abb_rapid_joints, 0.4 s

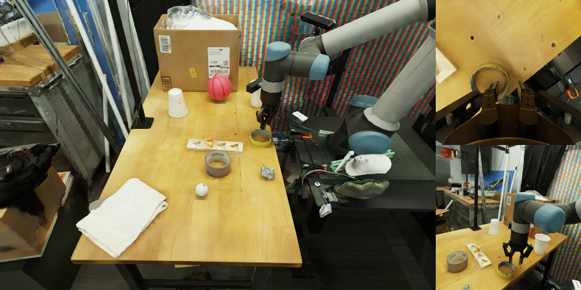R joints -195 -102 132 -121 -90 25, 375 36 61, 0 -1 -100, -65 -76 1, 34. Camera 530 811 627, 4 -75 -66, -100 -4 0
MoveAbsJ [-195.3,-101.5,132.1,-120.7,-90.2,25.0], vmax, fine, tool0;
g_MoveTo 33.7;

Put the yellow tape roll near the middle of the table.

MoveAbsJ [-194.9,-99.7,134.2,-124.4,-90.2,25.2], vmax, fine, tool0;
g_MoveTo 33.9;
